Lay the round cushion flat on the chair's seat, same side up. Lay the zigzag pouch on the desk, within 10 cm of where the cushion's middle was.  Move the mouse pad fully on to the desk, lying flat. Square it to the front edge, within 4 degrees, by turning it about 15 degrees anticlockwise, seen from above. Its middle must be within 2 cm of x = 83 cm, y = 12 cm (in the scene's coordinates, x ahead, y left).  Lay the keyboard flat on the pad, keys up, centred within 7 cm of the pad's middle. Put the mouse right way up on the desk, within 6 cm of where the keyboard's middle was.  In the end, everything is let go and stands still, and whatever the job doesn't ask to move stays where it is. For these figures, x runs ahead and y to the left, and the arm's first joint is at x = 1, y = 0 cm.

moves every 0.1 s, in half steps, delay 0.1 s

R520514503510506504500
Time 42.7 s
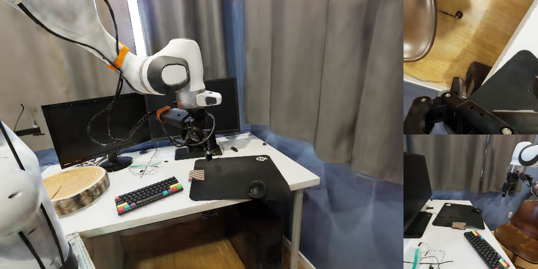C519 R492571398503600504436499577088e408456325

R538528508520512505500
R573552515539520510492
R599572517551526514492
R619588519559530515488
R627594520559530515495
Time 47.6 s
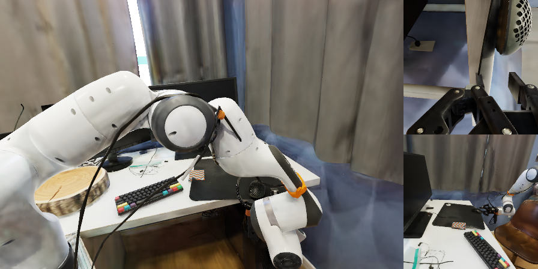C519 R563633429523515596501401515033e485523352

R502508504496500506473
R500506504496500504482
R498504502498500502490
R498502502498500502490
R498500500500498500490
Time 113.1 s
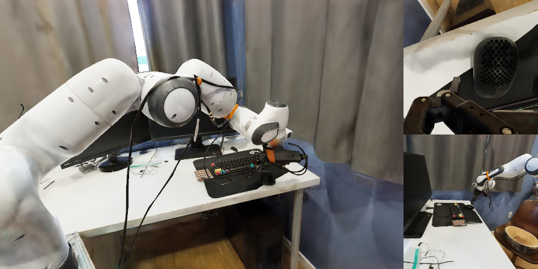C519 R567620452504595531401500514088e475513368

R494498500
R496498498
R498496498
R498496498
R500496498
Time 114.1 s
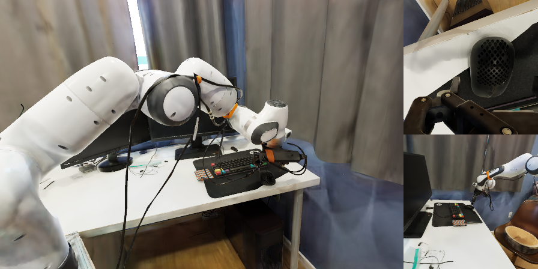C519 R566620452503595531401499514088e474513368

R503516512496502500500
R503530522492502500500
R503546526492502500500
R507556530492504498500
R515564527492504496500
R521566523492506496500
R521562519494506496500
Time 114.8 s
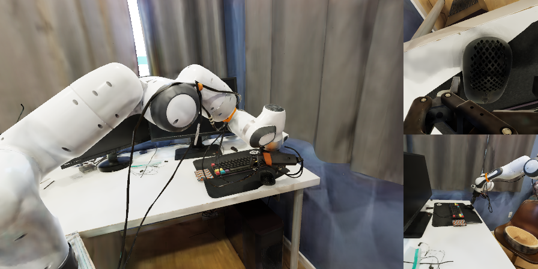C519 R564626455502595530401498512088e475517370

R521558515494506496500
R519542511494504496500
R516528509494504494500
R516516509494504494500
R516510509494504494500
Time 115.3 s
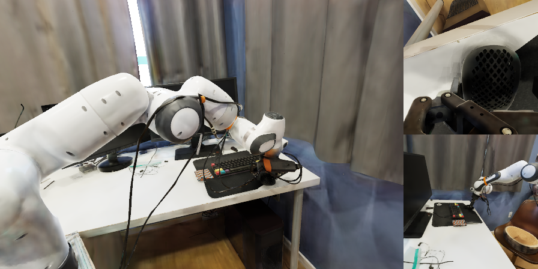C519 R564632456501596529401497513088e475524371

R516510507494504494460
R516512505494504494460
R514514505494506496460
R514512507496504496460
R512506507498502498460
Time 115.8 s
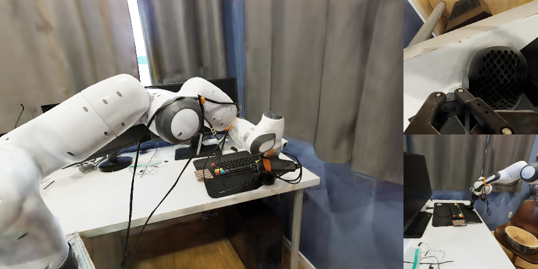C519 R565633456503596528401499514068e475524372

R508506506500502498460
R506506502500502498460
R504506498
R502506498
R502506496
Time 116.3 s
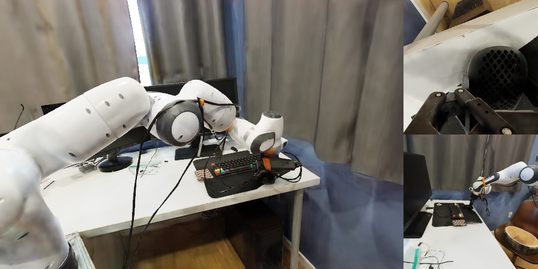C519 R566633457504596527401500515068e475526373

R500506496
R500506496
R500506496
R500506496
R500506496
R500506496
R500506496
R500506496
R500506496
R500506496
R500506496
R500506496
R500506496
R500506496
R500480496
R500454496
R480416493500498500490
R458376492
R405380484500492502490
R355398475500488502490
R314428466500486504490
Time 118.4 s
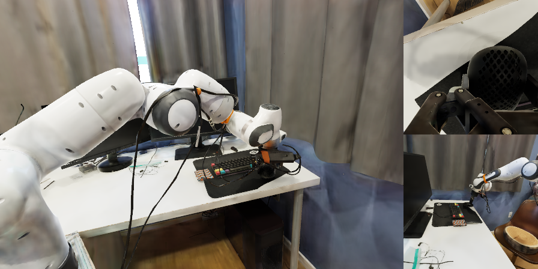C519 R564624458505596527401501514068e473518373

R290454458498484504490
R281464450498484502490
R281464444500484502490
R285462442500484500490
R289458440502484500490
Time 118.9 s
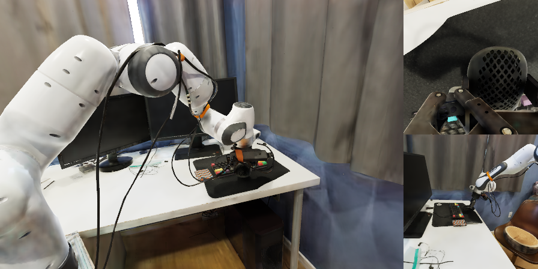C519 R534621457501596527400500506068e464496370

R293456441502484500490
R295456441502484500490
R297458443502484498490
R301460443502486498490
R303462443502486498490
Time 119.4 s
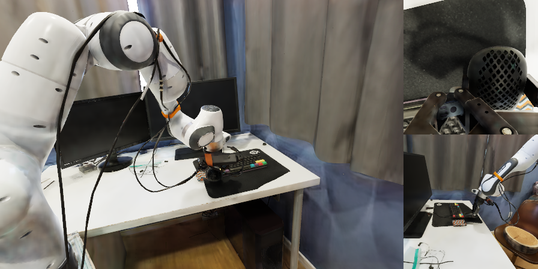C519 R500621454498596527400499497068e453482367

R307462441502486498490
R311462441502488496490
R315464438500488496490
R319464438500488494490
R321466438500488494490
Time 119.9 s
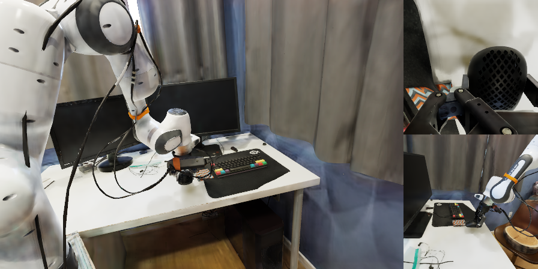C519 R466620450494596527401497487068e442473365

R327466440502488494490
R331468438502490494490
R365490440502492492490
R397512443500494492490
R446536450500496492490
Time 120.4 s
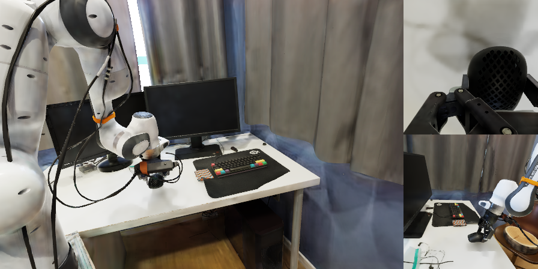C519 R434620447491596527402497479068e431469366

R482554459500500494490
R505554468
R511548473
R509536482
R505524488502496494490
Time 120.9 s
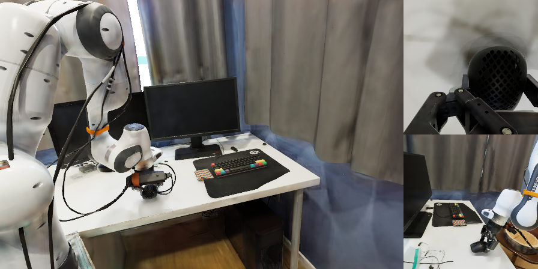C519 R429630442492596526402497480068e432474373

R504508490504494494490
R502498490504494494490
R501492486502492494490
R501492484502492496490
R503492482500494496521
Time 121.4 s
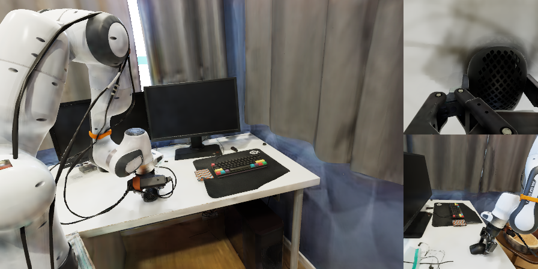C519 R429633443493596527402498481068e433477376

R503492482500494496521
R503492482500494496521
R503492484500496496515
R503490486500498496506
R504488490
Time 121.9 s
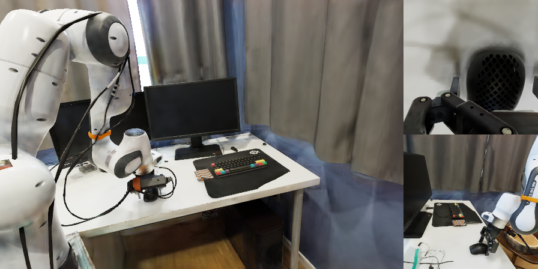C519 R429634442493596526402499478089e433477376

R502488494
R502488498
R500492500
R498496500
hold
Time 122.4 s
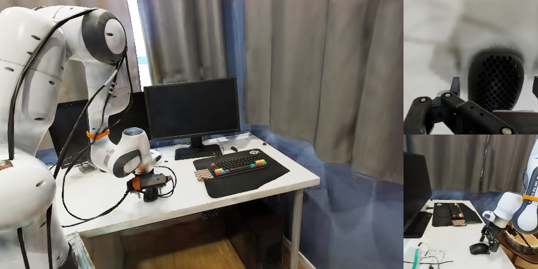C519 R430632441494596527403501477089e432475375

hold
hold
hold
hold
hold
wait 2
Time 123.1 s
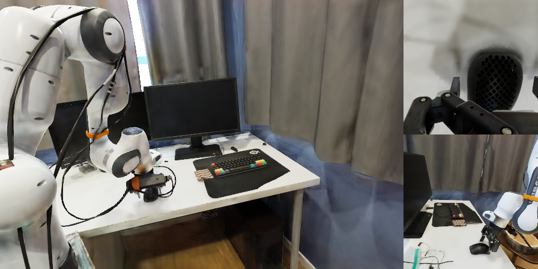C519 R430632441495596527402501478089e431475374

hold
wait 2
R500474504
R500444504
R523408519
R544376532496502500500
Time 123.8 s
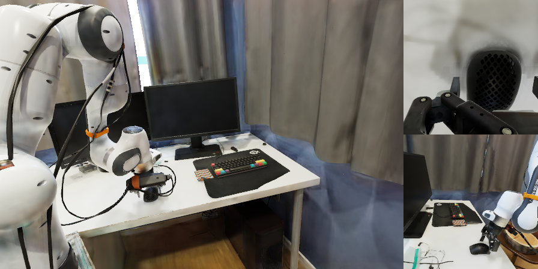C519 R430630441494596526403500477089e430474373

R583400556492502498500
R616434577488502497500
R638476592484500495500
R647510601480500495500
R647532609480500495500
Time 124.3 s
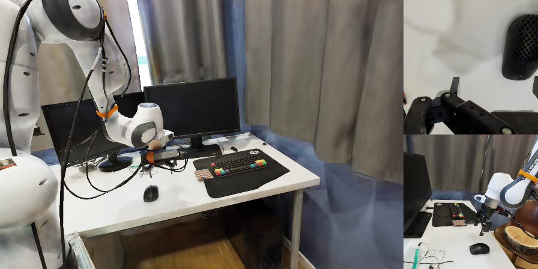C519 R446613452495598520402500478089e427468365

R647546615480500495500
R650552619480500495500
R654554621478500495500
R648552617480500495500
R641550612480500493500
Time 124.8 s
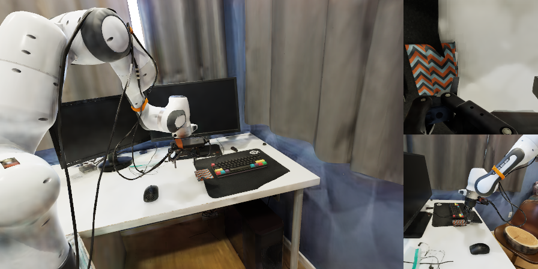C519 R472614470496600508402498478089e436480377

R614548589484498493500
R591546568488498493500
R560542543492498492500
R541536524494498494500
R529530511496500494500
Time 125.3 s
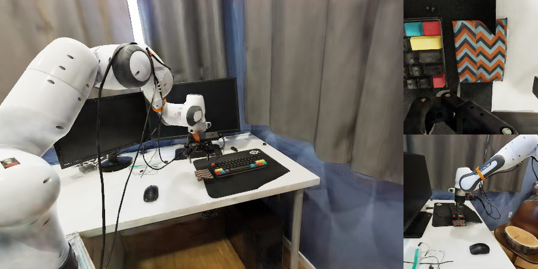C519 R487617483496600502402497478089e443495388

R524524503496500494500
R522522499496500494500
R522522497496500494500
R518522497496500494500
R512518497
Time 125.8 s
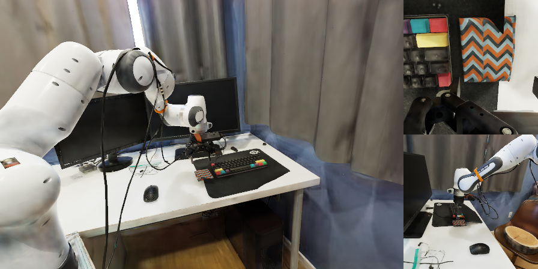C519 R489619484498600500403498477089e443497389

R506510500
hold
R500496502
R500494500
R498496498
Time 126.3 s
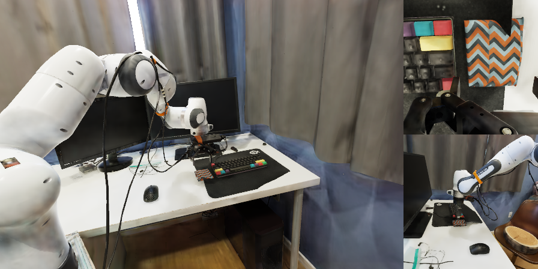C519 R490621484499600499402499478089e444500390

R498498496
R498498496
R498498496
R498498496
R498498496
R498498496
R492512496502498496500
R486524495502496492500
R486534497504496490500
R486540499506498490500
R492538500506498492500
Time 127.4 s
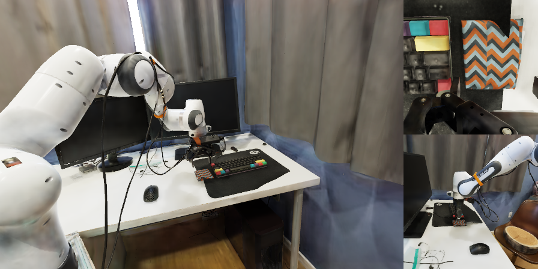C519 R488624484502600499403502476089e443500391

R500538500504500494500
R504536502
R506538506
R506538508
R506538510506500498500
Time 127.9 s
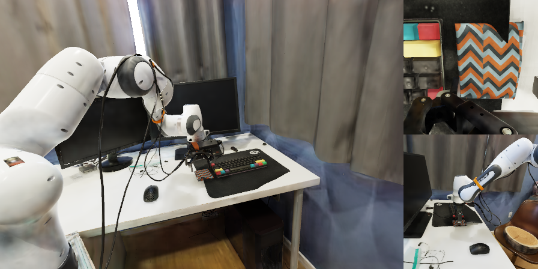C519 R487629482504600498403504476089e442501392

R507530512506500498500
R507522512
R507514514
R507508514
R507508514
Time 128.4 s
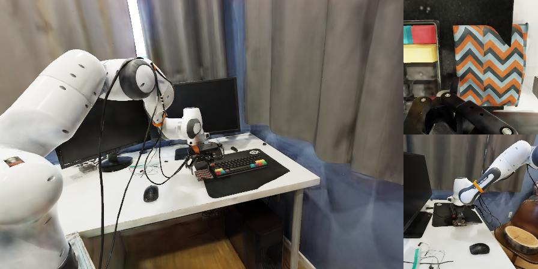C519 R487632482504600499403504476089e442503393

R507508514
R506508510
R504508508
R504506506
R502502504
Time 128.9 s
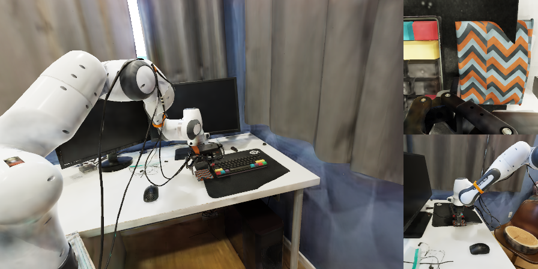C519 R488633483505600501403505476089e442503393

hold
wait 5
R502504498
R504510500
R504516500
R504520500
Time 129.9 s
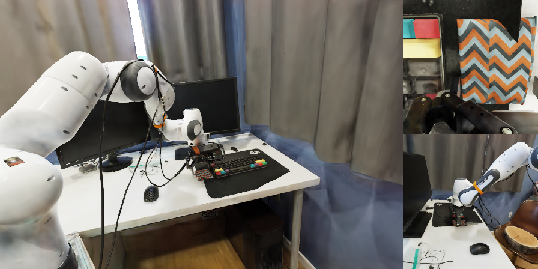C519 R488634484506600501403506476089e443504393

R504522500
R502522502
R502516502
R502512502
R500512502
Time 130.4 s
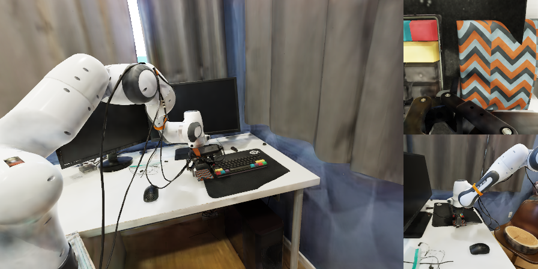C519 R489636484506600501403506476089e443506394

R500512502
R500512502
R500512502
R500512502
R500512502
R500512502
R500512502
R500512502
R500512500
R500512500
R500508500
R500504500
R500502500
R500498500
R500498500500500502474
R500498500500500502474
R500500500500500502476
R496500494500500502482
R496500494500500502482
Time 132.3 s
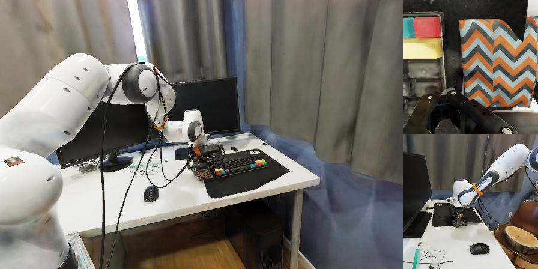C519 R489635484506600501403506476080e443505394

R498500494500500502482
R496500494
R496500494
R496500494
R498500494
R498500494
R498500494
R498500494
R496500494
R496500494
R494500496
R494500496
R494500496
R494500496
R496500496
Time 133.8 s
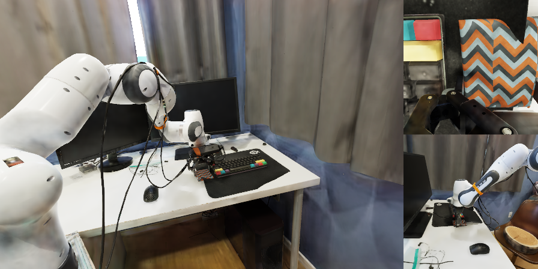C519 R489636484505600501403506477080e443505394

R496498498
hold
hold
hold
hold
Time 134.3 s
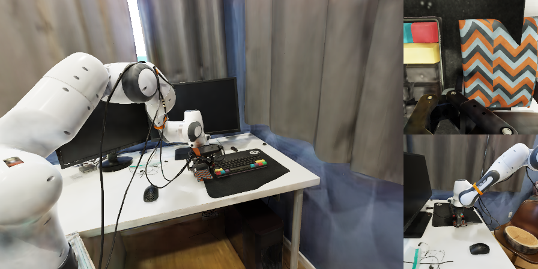C519 R489636483505600501403505476080e443504393

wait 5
R494474502
R488448501
R468408495
R449374486
R407380474
R372400462
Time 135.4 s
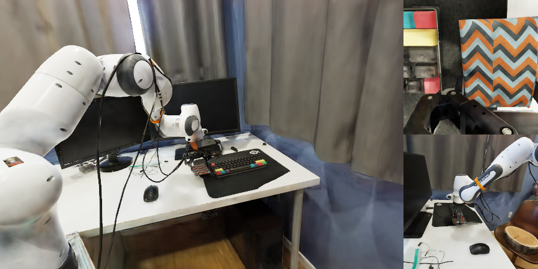C519 R484625485505600503403505475080e441498391

R342438453494504498490
R330466450494506498490
R330484452496506496490
R338488455498506494490
R346488459500506494490
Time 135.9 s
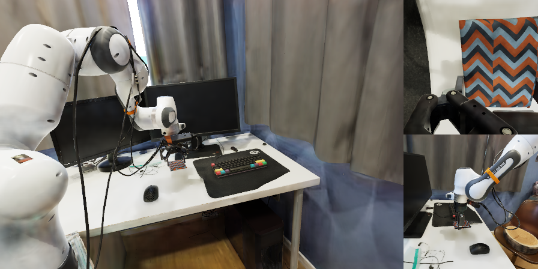C519 R453616480502600501404502473080e429483385

R352486463502506492490
R354484467502506492490
R354482469502506492490
R353484471502504492490
R355486475504504492490
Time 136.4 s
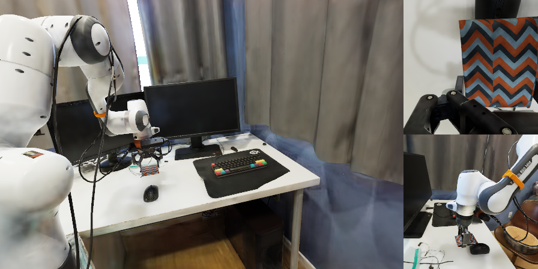C519 R421616473502600500403501474080e417477381

R355490477504504492490
R355494479504506492490
R353498481504506492490
R353500483504506492490
R353504485504506494490
